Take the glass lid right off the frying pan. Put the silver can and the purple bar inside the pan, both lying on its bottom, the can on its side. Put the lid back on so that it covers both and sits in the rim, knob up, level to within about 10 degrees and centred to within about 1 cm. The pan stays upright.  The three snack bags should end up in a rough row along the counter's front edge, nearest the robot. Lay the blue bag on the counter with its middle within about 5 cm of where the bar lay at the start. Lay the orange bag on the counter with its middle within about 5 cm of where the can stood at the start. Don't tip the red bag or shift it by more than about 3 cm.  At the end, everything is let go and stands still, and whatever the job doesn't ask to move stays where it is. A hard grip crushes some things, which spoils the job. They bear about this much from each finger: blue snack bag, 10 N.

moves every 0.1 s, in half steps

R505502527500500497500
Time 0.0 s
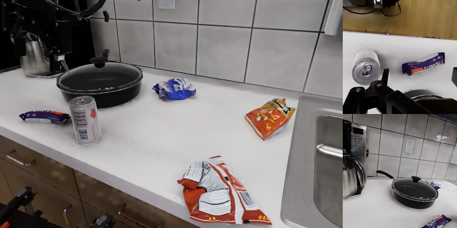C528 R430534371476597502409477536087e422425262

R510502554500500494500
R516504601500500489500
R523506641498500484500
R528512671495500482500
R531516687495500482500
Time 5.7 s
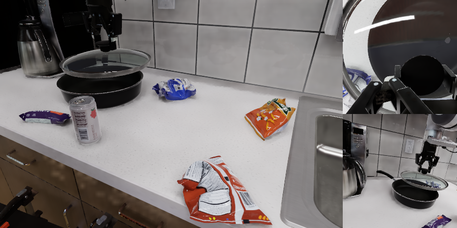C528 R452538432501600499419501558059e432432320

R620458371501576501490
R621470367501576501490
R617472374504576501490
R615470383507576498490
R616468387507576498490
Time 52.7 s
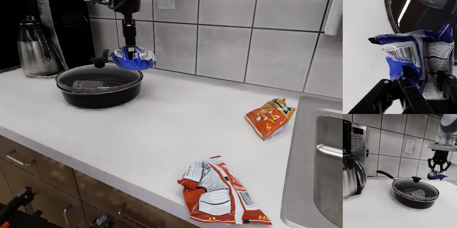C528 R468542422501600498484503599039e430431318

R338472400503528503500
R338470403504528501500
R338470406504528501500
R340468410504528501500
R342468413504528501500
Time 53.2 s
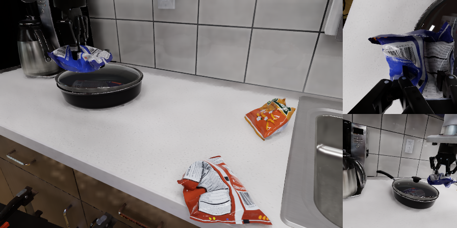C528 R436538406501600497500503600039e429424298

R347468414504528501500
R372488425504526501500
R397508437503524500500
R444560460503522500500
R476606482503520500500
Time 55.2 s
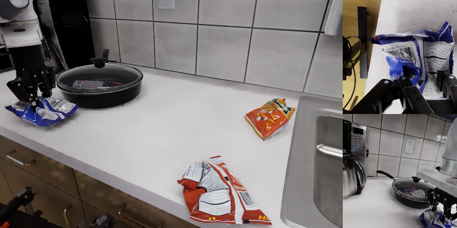C528 R414569393500600500523500597039e422426306

R502504504
hold
hold
hold
hold
hold
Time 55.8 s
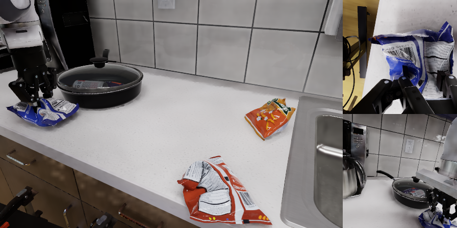C528 R414570394500600499522501597039e422426307

R500496500500500500540
R500496500500500500540
R501494499500500500540
R500494497500500500536
R500464497500500500527
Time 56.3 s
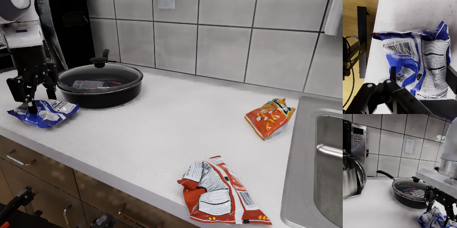C528 R414570394500600500522500597074e422426306

R500434497500500500518
R522412494499498499508
R545400485497496500500
R597422479497492497500
R639448473497490497500
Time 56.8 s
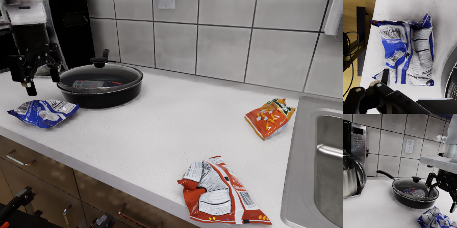C528 R420557396499600501520499598088e426424298

R672474468496488496500
R684490463494486497500
R683496462494484497500
R679494463494482497500
R676494469494482497500
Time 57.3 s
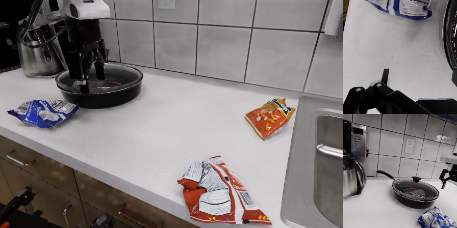C528 R454555392499600502513498599088e432423295

R676492475494482497500
R679496478494484497500
R679498480493484499500
R676502483492486500500
R677504486492484500500
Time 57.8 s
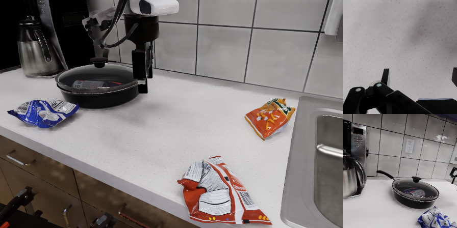C528 R488553389500600503503497600088e436425299

R677504489492484500500
R679504489492484500500
R679504489492484500500
R681506490492484500500
R681506490490486502500
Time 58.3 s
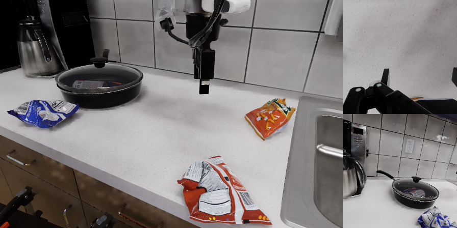C528 R522552386501600503493497600088e444430312

R682506492490486502500
R677506495490486502500
R670506496492484503500
R636506503492486503500
R605508506494490503500
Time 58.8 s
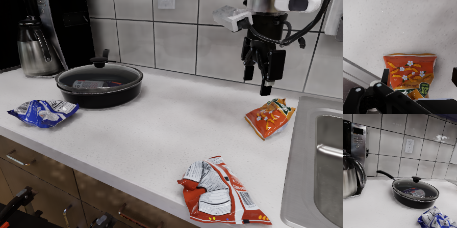C528 R553552383502600501485499599088e456440323

R567506508494494503500
R540504510494496503500
R517500508496496504500
R504498507496498504500
R499498501
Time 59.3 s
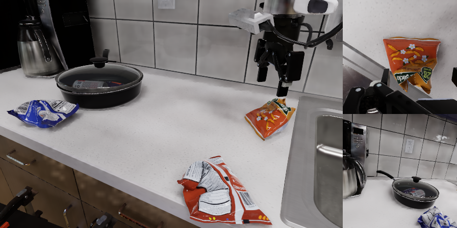C528 R560553384502600501483500599088e461445327

R497498500
R496498499
R496498499
R496498499
hold
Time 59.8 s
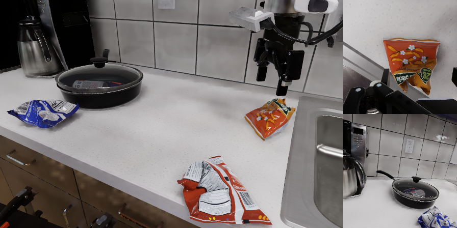C528 R560553384500600500483500598088e461446327

hold
hold
hold
hold
R530500504500498500500
R557502510500494500500
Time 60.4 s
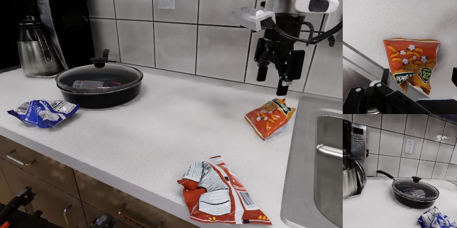C528 R561553384500600499482501598088e462447328

R560530510
R550560509
R530574509
R517574511
R512562514
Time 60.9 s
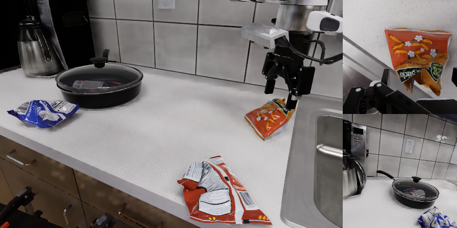C528 R566561384498600498481502598088e468454331

R512550514503498494500
R512544511503498494500
R513540510506498494500
R512528508506498494500
R513516507506498494500
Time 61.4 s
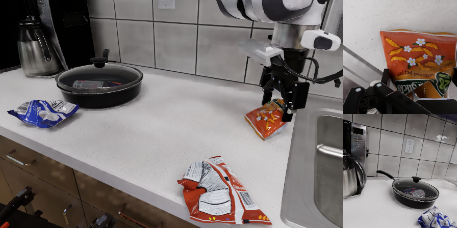C528 R567571385498600497481502598088e470458333

R510506507504498496500
R510500507504498496500
R509498508504498496460
R509500508504498496460
R507500507504498496460
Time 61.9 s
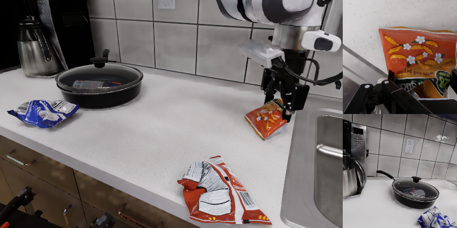C528 R568571385499600498480501598069e470459333

R504502504503500497460
R501502501501500499460
R499502499500500500460
R497504497500500500460
R497504497500500500460
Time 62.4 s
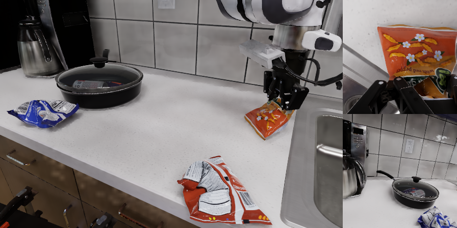C528 R568571386500600499480501598049e470458333

R497504497500500500460
R497502497
R497502497
R497502497
R497502497
R497502497
R497502497
R490470496
R483438495500504500490
R437426487500512500490
R392416480500520500490
R342428471497526500490
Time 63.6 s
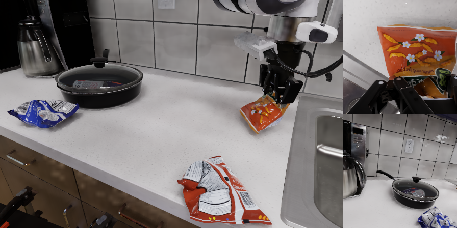C528 R562565385500600501485499599049e465452330

R311446463496530499490
R292460457497530500490
R290470451499532499490
R291472447500532500490
R296470447501532499490
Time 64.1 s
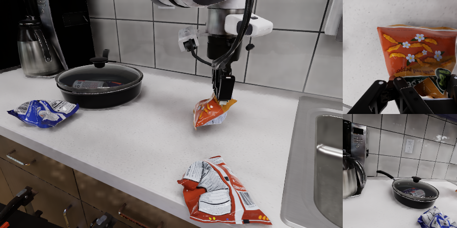C528 R526563381500600498501502600049e447434319

R299468449503532500490
R302468452504534498490
R305468455506534500490
R307468456506534500490
R310468459507534498490
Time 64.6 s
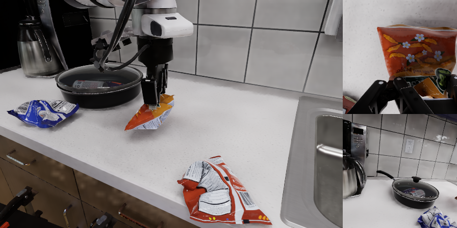C528 R489562373499600496519504598049e437424297

R312468462507534498490
R324478467507534498490
R335488470506536497490
R389512480506528497490
R437530487504522496490
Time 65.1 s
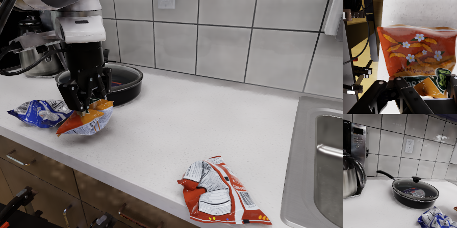C528 R456563367499600498534502594049e433422280

R483538498503516497490
R506540506501512496490
R514526511500508497490
R516514515500508497490
R515504517500508497490
